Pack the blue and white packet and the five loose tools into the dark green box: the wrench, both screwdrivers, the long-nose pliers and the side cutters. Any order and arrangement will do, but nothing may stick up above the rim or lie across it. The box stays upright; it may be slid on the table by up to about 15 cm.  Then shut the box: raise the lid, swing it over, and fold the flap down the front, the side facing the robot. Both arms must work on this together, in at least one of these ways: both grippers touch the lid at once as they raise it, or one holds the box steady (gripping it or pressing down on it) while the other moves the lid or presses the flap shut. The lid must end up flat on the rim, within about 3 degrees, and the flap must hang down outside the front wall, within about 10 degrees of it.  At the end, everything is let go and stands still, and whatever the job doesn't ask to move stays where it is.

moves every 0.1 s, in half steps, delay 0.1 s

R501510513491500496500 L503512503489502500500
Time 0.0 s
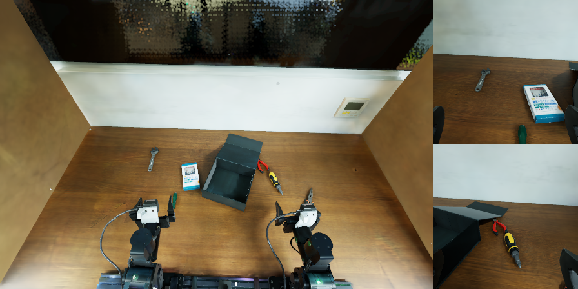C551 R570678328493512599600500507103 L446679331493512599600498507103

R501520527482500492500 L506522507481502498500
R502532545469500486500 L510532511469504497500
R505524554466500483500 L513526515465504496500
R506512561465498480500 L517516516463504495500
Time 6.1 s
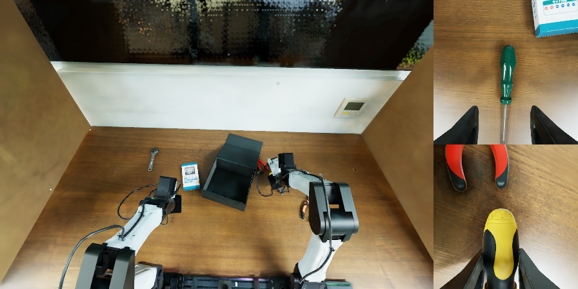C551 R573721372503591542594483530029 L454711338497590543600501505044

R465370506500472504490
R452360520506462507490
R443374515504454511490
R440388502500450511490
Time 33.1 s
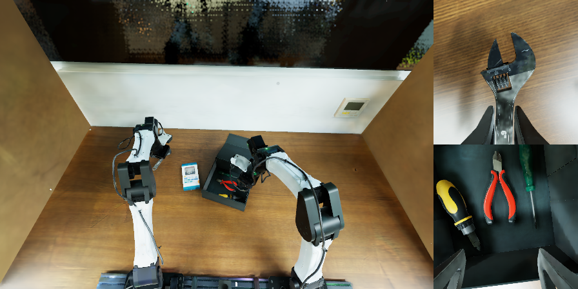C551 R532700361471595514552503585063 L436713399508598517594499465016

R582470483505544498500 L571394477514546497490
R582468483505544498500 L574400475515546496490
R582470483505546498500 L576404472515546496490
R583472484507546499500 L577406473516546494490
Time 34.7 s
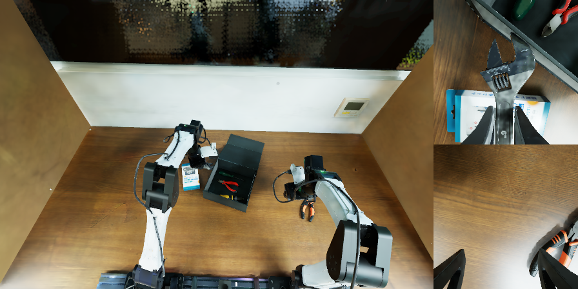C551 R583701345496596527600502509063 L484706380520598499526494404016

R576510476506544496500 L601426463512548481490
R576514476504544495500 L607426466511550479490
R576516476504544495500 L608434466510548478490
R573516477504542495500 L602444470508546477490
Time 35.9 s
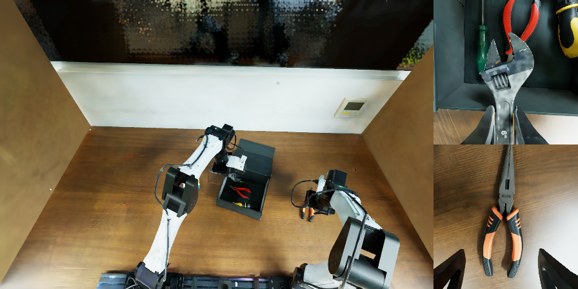C551 R605710338510596528594500465063 L514701368524597489474495403016

R511500496 L523462497505508489490
R510500498 L524464495503508488490
R510500498 L527464494503508488490
R508500497 L524464495503508488490
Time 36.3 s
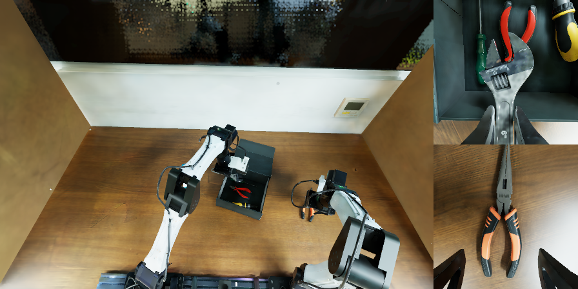C551 R606710338511596527593500464063 L516701368524596488470496405016

R505500498 L519462497503506488490
L513462499505502489490
L508462501505500489490
L506462501505500489490
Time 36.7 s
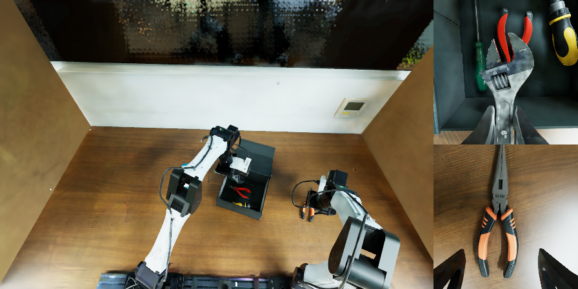C551 R607710338512596527593499463063 L518701367524596487467496406016

L505462498502500490490
L505462498502500490490
L506464502504498491490
L503466503506498492490
L500468504505498493490
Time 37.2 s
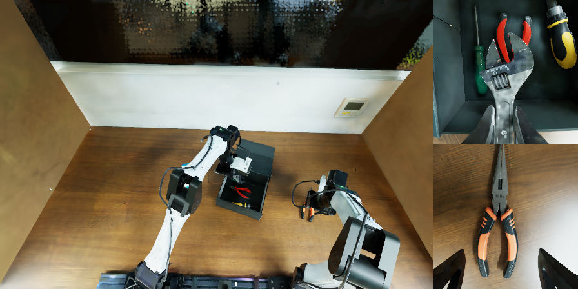C551 R607710338512596527593499463063 L519701366526596486466495406016

L499468502504498495490
L499474502506500496490
L500482504
L497492501
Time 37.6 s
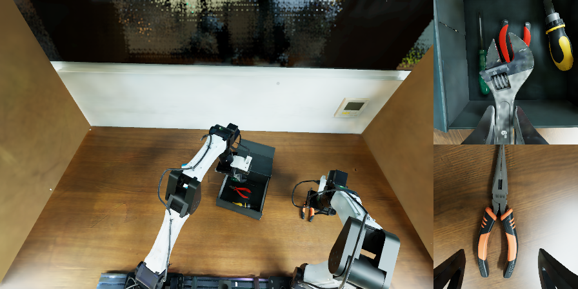C551 R607710338512596527593499463063 L520697367528595488466498406016

L496504498
L496510498
L496510498
L496510498
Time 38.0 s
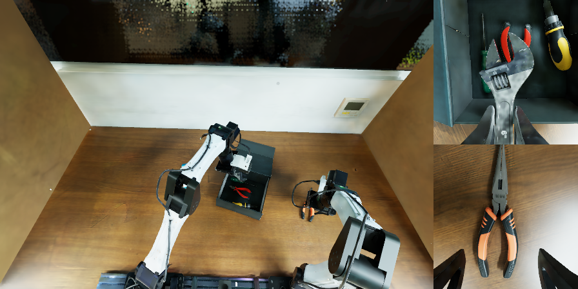C551 R607710338512596527593499463063 L520696367529595489466499406016

L498508499
L497506501
L499504502
L499504502
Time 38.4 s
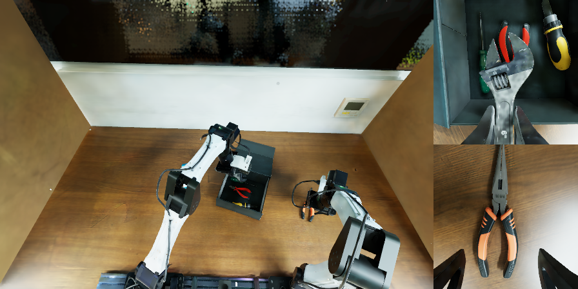C551 R607710338512596527593499463063 L519696366529595488466499406016

L499504502
L499504502
R500510509 L516502503502492501490
R502520516500504500500 L531502503503486499490
R502536525499506502500 L553500503506474496490
R502546531497508501500 L571500498506466496490
R502548529497506501500 L581498489502462494490
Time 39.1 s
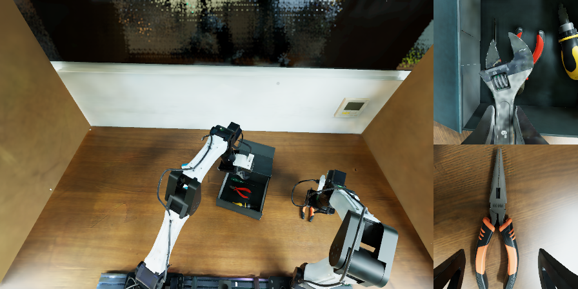C551 R608714340512595527592499461063 L524698369532595494472503404016

R501544527 L578492490503460493490
R499528522 L551516494498466499490
R496520514 L522540494491474505490
R494508508 L504562500489482510490
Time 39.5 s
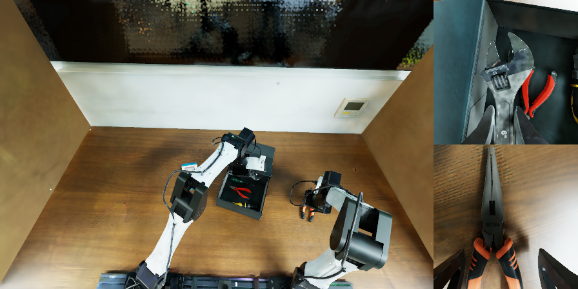C551 R610721343512596526591500458063 L536700368536593500486506401016

R493504506 L500584500488488512490
R492504503 L500604500487492514490
R492504503 L498620495487496514490
R492502503 L497608492490496513490
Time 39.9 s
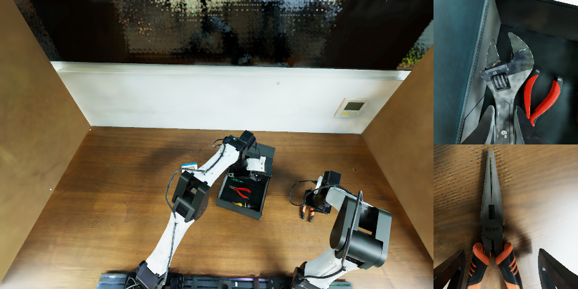C551 R610722344513596526591500458063 L537706369535594500491503400016

R492502503 L495590491491496511490
R494502504 L497564492493496510490
R495502502 L499550493494496508490
R497500501500500500460 L499546493494496508490
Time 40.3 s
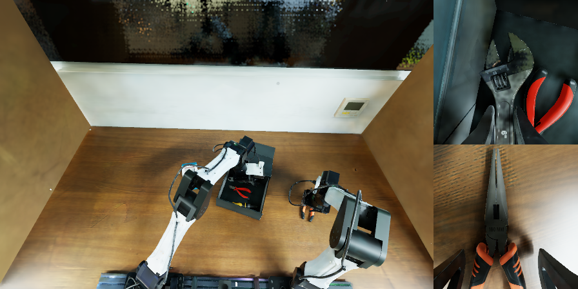C551 R609722344513596526591499458063 L536714368533594498491501400016

R499498502501500498460 L499544493494498508490
R502498501501500498460 L499542493494498508490
R502498501501500498460 L499542493494498508490
R503498499500500500460 L501536494495498507490
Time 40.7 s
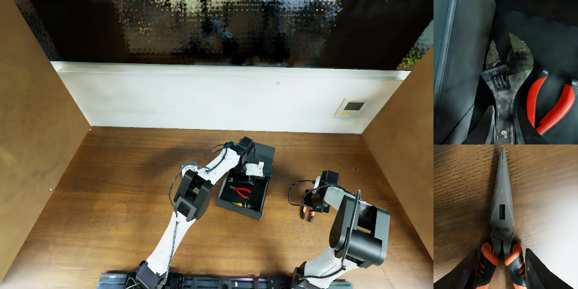C551 R609723344513596526591499459041 L536716368532595498491500400016

R502498501500500500460 L502520496
R502482501 L503504499
R502464501
R495434502501496498490 L503500499500500500514
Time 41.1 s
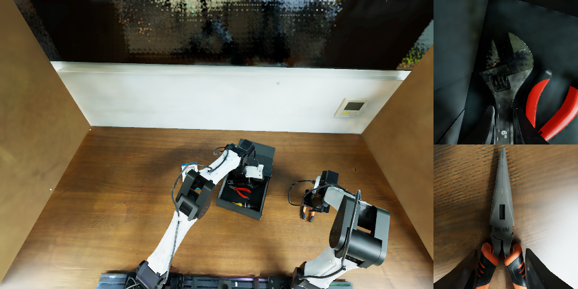C551 R608722344512596525591499459041 L535719367530595496492498400016

R491406511505490498490 L503500499500500500513
R496404529513490495490 L502498501500500500511
R483404543518476495490 L500480500
R461414535512462497490 L499462502
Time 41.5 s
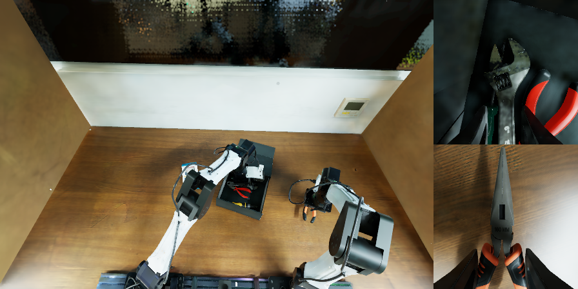C551 R606715341511597521592498461041 L536719367530595496492498400028

R450422530510456498490 L500434504506500496500
R452422536513456499490 L504418506510500491500
R457426534513460499490 L501402503511500490500
R453430532513460501490 L500374504514498489500
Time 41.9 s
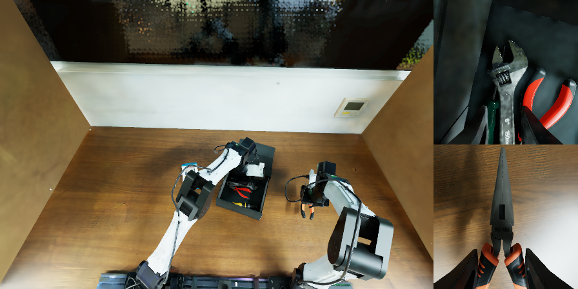C551 R599709343507598521598497479041 L536715367530595496492498400028

R450430530513458501490 L500350509517498486500
R450432530514460502490 L503350512518498484500
R441432531514456502490 L479382513511482490500
R432432531514450504490 L455416513502466494500
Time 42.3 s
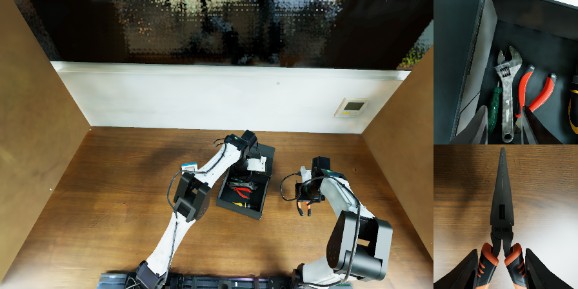C551 R591704344503598520600498498041 L536702367532595500493502400028

R421436531514446504490 L434442511493454501500
R419440530515444505490 L417460514489448506500
R416448529513444506490 L408468517488444508500
R414454528512444507490 L409470515490442509500
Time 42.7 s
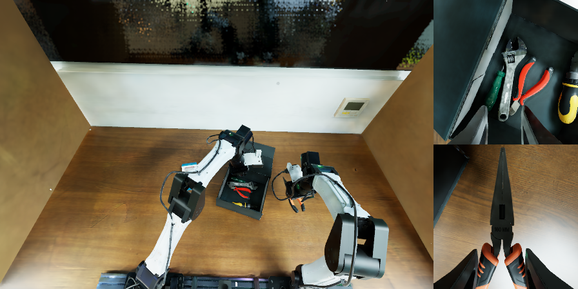C551 R580700346497598520597498523041 L529697369531595502512498401028

R412460527512444507490 L410464511492442508540
R411470524508444508490 L413462510492442508540
R410478522506444507490 L412462512492442508540
R410482522506444507490 L409464513492442508535
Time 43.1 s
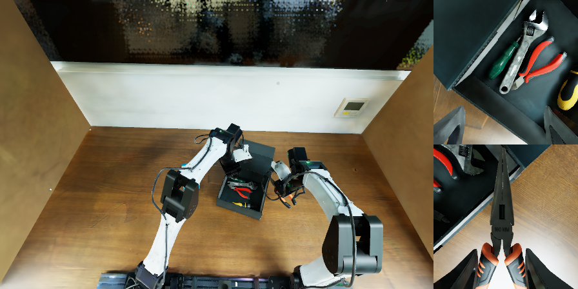C551 R567698349490597521587498549041 L518697370525597503539493408073

R409480519505446509490 L410468511492440508524
R408480521505446509490 L408466510492440508507
R408480521505446509490 L409466508492442508500
R407480518507444509490 L411466509494442508500
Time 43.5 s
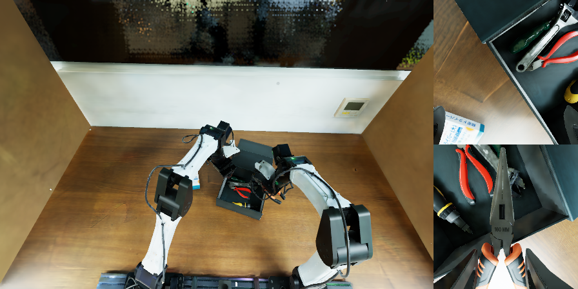C551 R553698351484597517571499571041 L506697373519598503564490424102

R408478517506444511490 L412468507494442508500
R408478517504444511490 L413472506496442509500
R415478515504450511490 L415482504496442509500
R424480515506456511490 L418490503495440511500
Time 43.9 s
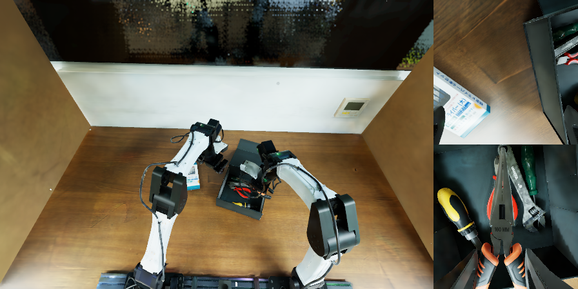C551 R540698353479597513550499587041 L495698375514599502583490445102

R450478511504470511490 L420500502495440511500
R469478506502482510490 L422508503495440511500
R482478507502490510490 L422514503495440511500
R482478505502492510490 L427512507498444510500
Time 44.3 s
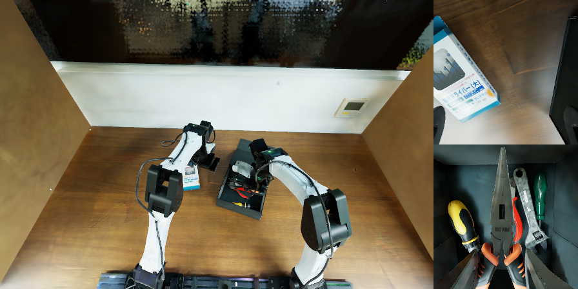C551 R534698354477597511538499593041 L486702375509600500595491470102

R482478505502494510490 L443506506500458509500
R484478506502494510490 L448506504500462509500
R487482505501496507490 L452508501499466508500
R492490503 L452508501499466508500
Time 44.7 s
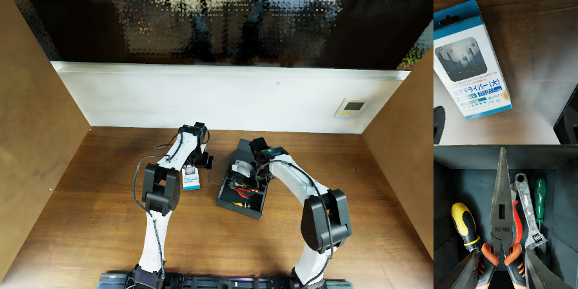C551 R533697354474596511536499593041 L480705376505600500599495491102

R496496500 L453510503499470508500
L461506500499478508500
L465508500497482507500
L466512498497482507500
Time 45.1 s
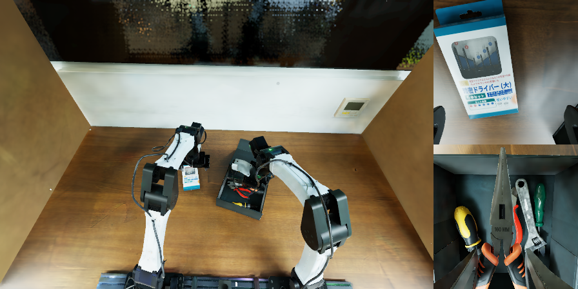C551 R532695355472595510535500594041 L476706376503600500600497503102

L463516499497482507500
L461520498497480507500
L460522498495480507500
L465520496495486507500
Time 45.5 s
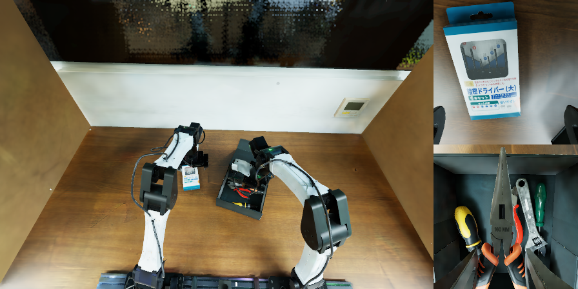C551 R532696354472596510535500594041 L474707377502600500599497510102

L469516495495490507500
L474514495495494507500
L476514494496494505500
L476512494496496505500
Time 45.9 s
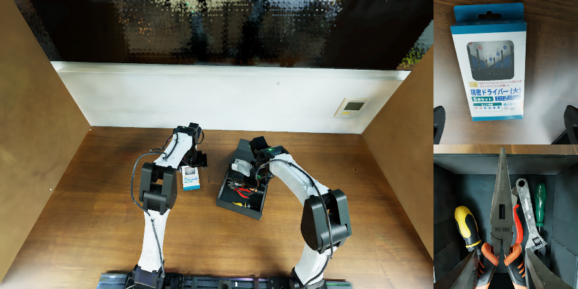C551 R532696354472596510535500594041 L473708377502600500599498514102

L476512494496496505500
L480508496496496505500
L486506496
L495504496
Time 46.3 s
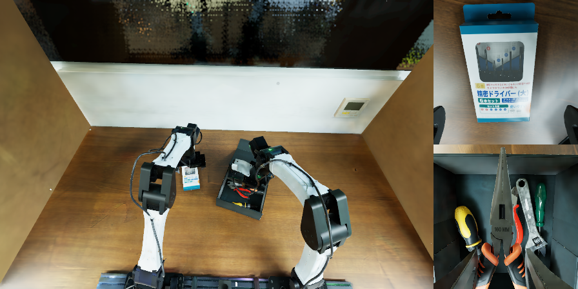C551 R532696354472596510535500594041 L471709377500600499599500516102

hold
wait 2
R502514501 L500512500
R502526501 L499524502
R500550500 L499548497
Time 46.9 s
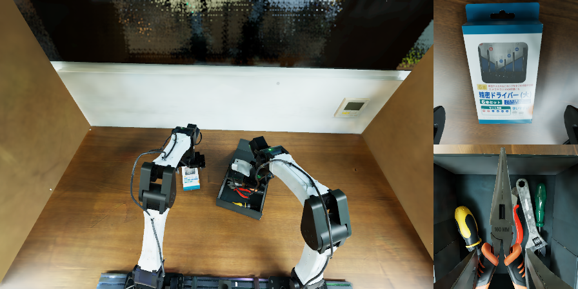C551 R532696355472595511535500594041 L470710377500600498599501516102

R504572491 L499564502500498500500
R508590482493500497490 L496564498
R508590482493500497490 L497558497
R508582482494500498490 L498542499
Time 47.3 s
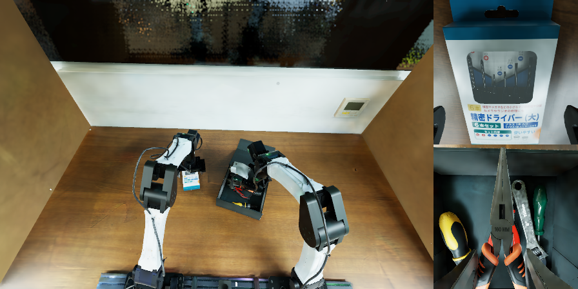C551 R531704357471595513535498594041 L470719377500600498599501516102

R508576482494502498490 L498528499
R508564482494502498490 L499516502
R508556482493500497490 L499508502
R508540482494500498490 L498504504
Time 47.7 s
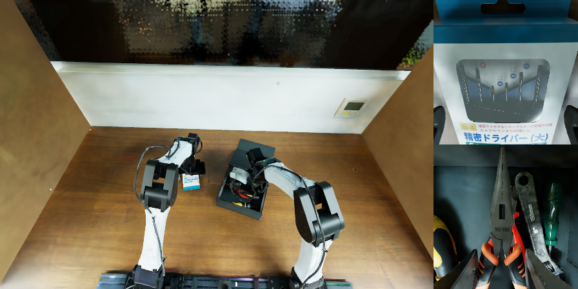C551 R531714356471595513535498594041 L470723376499600497599501517102

R507528483 L499504502
R507520483 L499504502
R506516485 L499504502
R506518485
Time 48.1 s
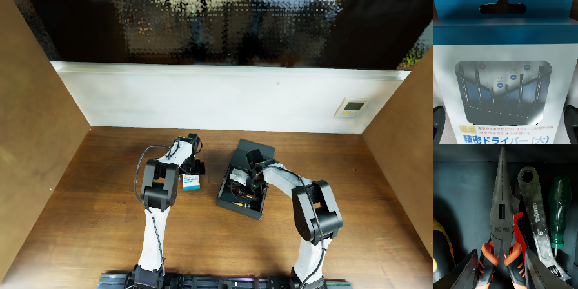C551 R531716356472595512535499594041 L470724376499600497599501517102

R506516485
R506512487496502498514 L501500503500500500467
R504506495498502499513 L500500500500500500467
R503502499500500500511 L502498501501500498484
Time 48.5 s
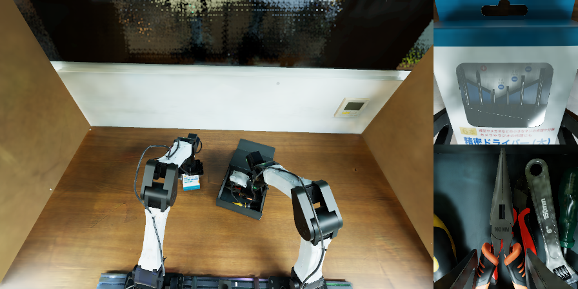C551 R532717354472595511535500594047 L470724376499600498599501517081

R503502497 L502500501501500498492
R503502497 L502500501501500498492
L502500501500500500492
R502480501 L502482501
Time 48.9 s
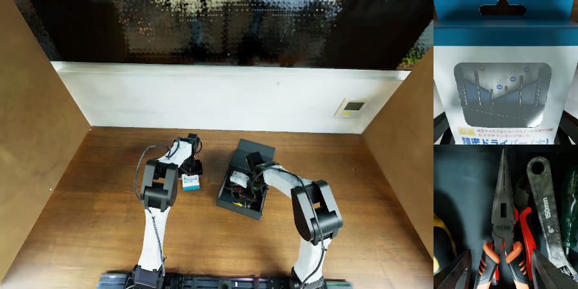C551 R532718354472595510535500594052 L470724376499600498599501517078

R502462501 L502464501
R501418503 L509430500503496499490
R495374515506502502500 L518396504505492498490
R503360534510512511500 L537384510512482497490
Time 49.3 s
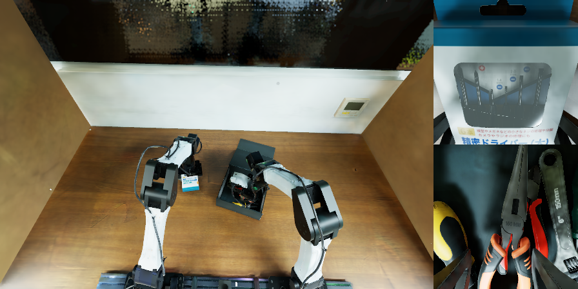C551 R533715351475597504535505594052 L469722374498600493598503518078

R512368547512522518500 L554382511519474495490
R527408544504534526500 L569384502519470495490
R539438541497542531500 L576382496519466495490
R540454537494544534500 L578384497522464494490
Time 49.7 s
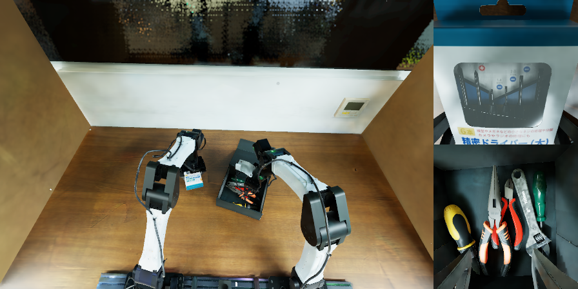C551 R536700356469595509545506589052 L475713372498600492595505530078

R537456536493544536500 L576388492520460494490
R534458537492542538500 L578394486518458493490
R535460539492542538500 L581402485519458491490
R535464544491542540489 L587410481519458491490
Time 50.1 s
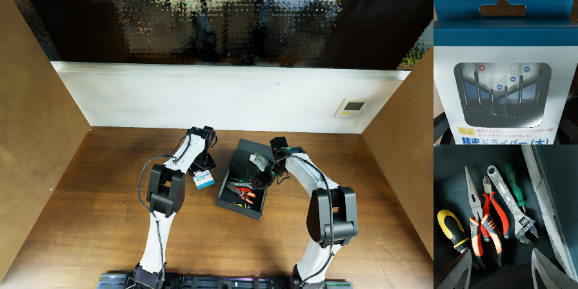C551 R545698360458590512563519575052 L485705369498600495588504547078

R535470546490542539489 L587416477517458490490
R536478546487542540495 L589424476517458490490
R539482545487540540500 L588432473516458489490
R541482546486540542500 L588436473516458489490
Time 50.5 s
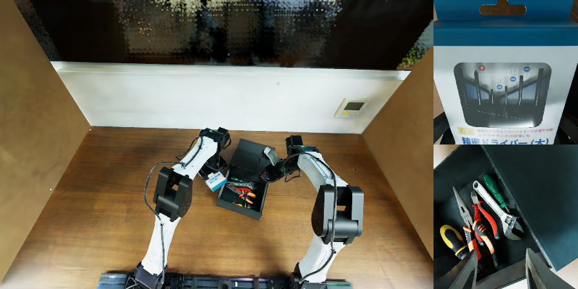C551 R553696365447583517574535558042 L498702365498600498578503563078

R543480547486540542500 L586440472514458489490
R542478549486538542500 L588442473515458487490
R542476549487538545500 L586450472512458488490
R545478548487536545500 L587454470510458487490
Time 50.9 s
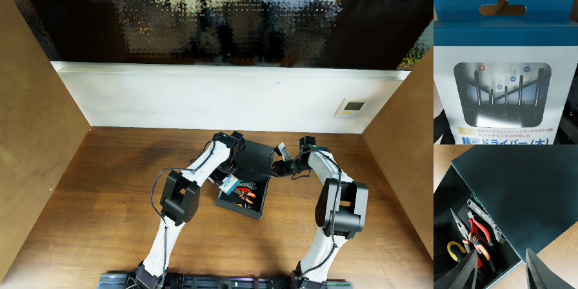C551 R561696371438575522576553538042 L510700360500600501564500577078

R544480545486536546500 L589460471509460489490
R540488544486534546500 L588470468505460489490
R535494539485534546500 L587482466502460490490
R529502534484532547500 L575488467500464491490
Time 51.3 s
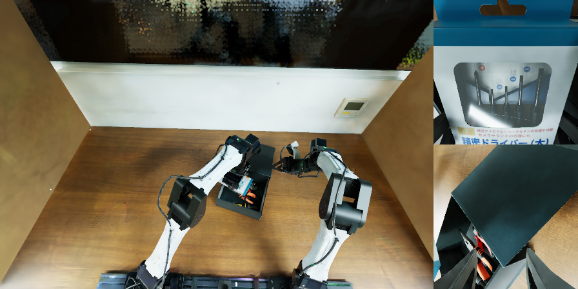C551 R569697376429564530570569518042 L523696356504600506549493587078

R527508529483532549500 L566486470501468494490
R518522519479532552500 L544482480501478494490
R510540507474530554500 L527480488502486494490
R502548496471524553500 L516480494502494496490
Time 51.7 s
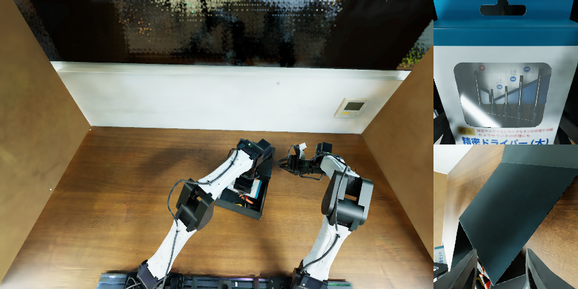C551 R574700382424551540557582505042 L532697353505600505535493593077

R499544493470520548500 L513480495
R499534493475516542500 L513480495
R499524493480514535500 L511482494
R501514492484508526500 L511486494
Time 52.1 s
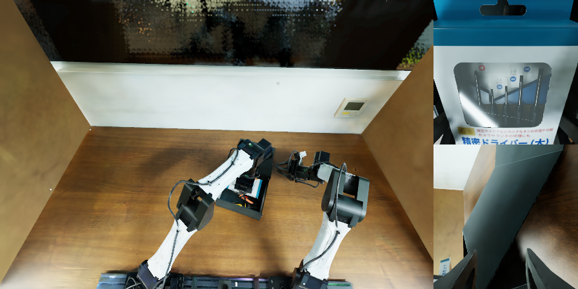C551 R573708383420540544541591492042 L532696353505600506533493594077

R501512492485506524500 L508492492
R504514495489506519500 L504494495
R504518495491506520500 L503494499
R503522493489506521500 L500496500
